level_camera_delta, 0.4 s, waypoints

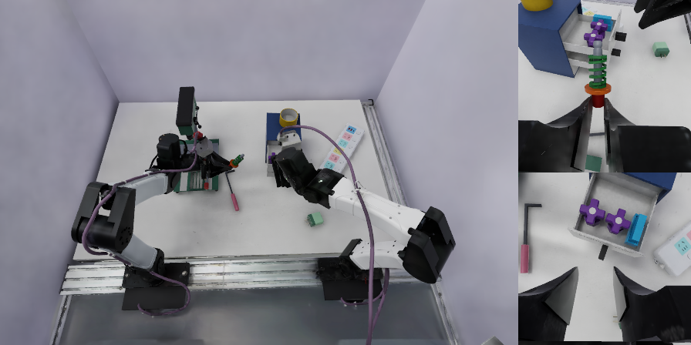R 89 774 462, -21 60 77, 95 -5 30, 43. L -97 790 493, 97 14 22, 22 0 -98, 16. Camera 954, 1 86 51, 100 -1 0

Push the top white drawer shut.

R503517506511528506499 L500500500500500500484
